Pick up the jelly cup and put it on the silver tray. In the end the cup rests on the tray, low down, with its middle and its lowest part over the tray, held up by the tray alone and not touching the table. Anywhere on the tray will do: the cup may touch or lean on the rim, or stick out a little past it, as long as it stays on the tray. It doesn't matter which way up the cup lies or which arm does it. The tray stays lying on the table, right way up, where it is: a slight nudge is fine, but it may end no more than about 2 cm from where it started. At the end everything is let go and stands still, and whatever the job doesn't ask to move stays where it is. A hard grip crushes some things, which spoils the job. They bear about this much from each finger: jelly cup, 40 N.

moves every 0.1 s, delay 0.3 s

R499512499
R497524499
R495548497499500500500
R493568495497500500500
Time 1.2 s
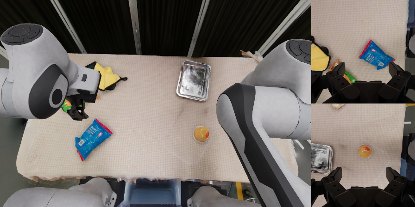C568 R565643297500600499493499400085e555557180 L440643305500600496492496400085e430557190

R491582494496500500500
R489588494495500500500
R488589495495501501500
R488589496495501501500
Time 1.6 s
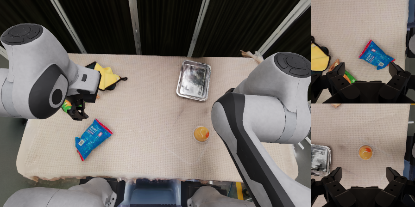C568 R565656296500600499493499400085e555555184 L440643305500600496492496400085e430557190

R489582497496501501500
R490576497496502501500
R491563498496502501500
R492553499496502501500
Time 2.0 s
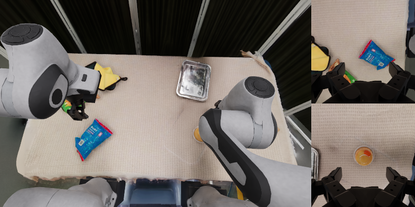C568 R563680295501600497494497400085e556551199 L440643305500600496492496400085e430557190

R493539500497502501500
R493530500497502501500
R494519501
R494511502
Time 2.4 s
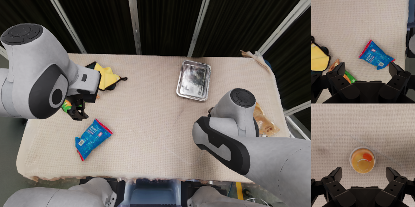C568 R562696294500600495494495400085e558549216 L440643305500600496492496400085e430557190

R494507503
R494505503
R494505502
R494505501
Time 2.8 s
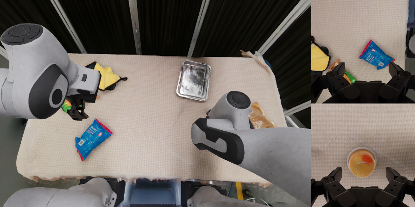C568 R562699294500600493494493400085e558549223 L440643305500600496492496400085e430557190

R495505501
R496504501
R498502501
hold
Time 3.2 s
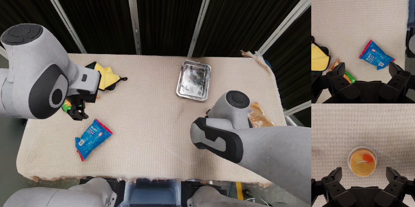C568 R561700294500600493493493401085e558549224 L440643305500600496492496400085e430557190

hold
hold
hold
hold
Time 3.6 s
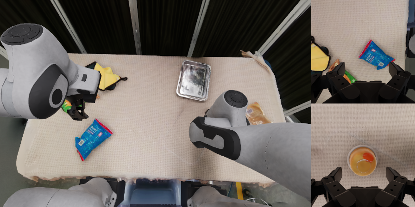C568 R560701295499600492492492401085e558549226 L440643305500600496492496400085e430557190

R500513498
R499527497
R499536496
R499542495
R500538495
R500532497
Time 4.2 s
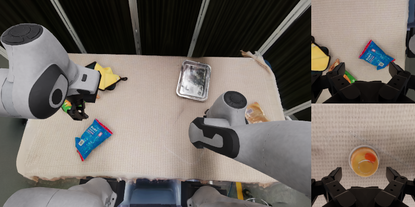C568 R560704295499600494492494400085e558550231 L440643305500600496492496400085e430557190

R501524500
R501517502
R501510503500498499460
R502506503500498499460
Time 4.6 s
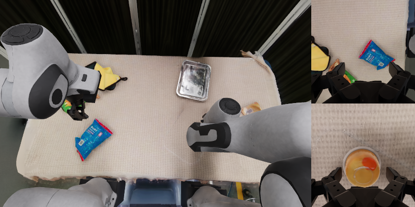C568 R560714293499600493491493401085e559553242 L440643305500600496492496400085e430557190

R502503502500498499460
R502501501500499499460
R503501501500499499460
R503503500500499499460
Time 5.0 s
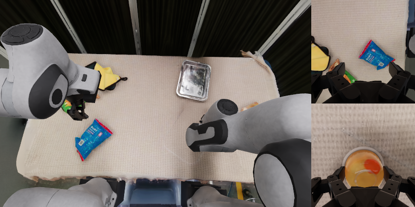C568 R560716294499600493491493401064e559555246 L440643305500600496492496400085e430557190

R503503500500499499460
R503503500
R503503500
R503503500
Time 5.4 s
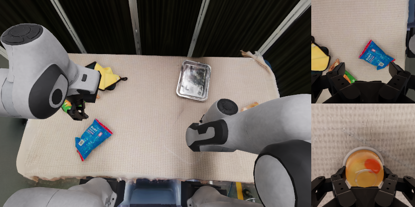C568 R560716294499600493491493401063e559554245 L440643305500600496492496400085e430557190

R503503500
R503496500
R503489500
R502476502
R502463504
R502455511
R501451518
R501461514
R501474507
R501485499
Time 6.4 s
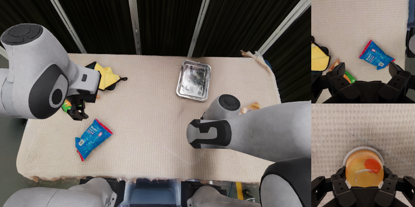C568 R560708297499600493491493401063e559552238 L440643305500600496492496400085e430557190

R501492495
R501495495
R501495495
R501494497
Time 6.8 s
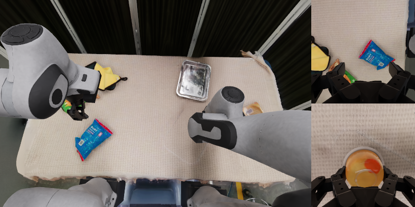C568 R560703300500600494492494401063e558550232 L440643305500600496492496400085e430557190

R501494498
R501496499
R501498499
R501500498
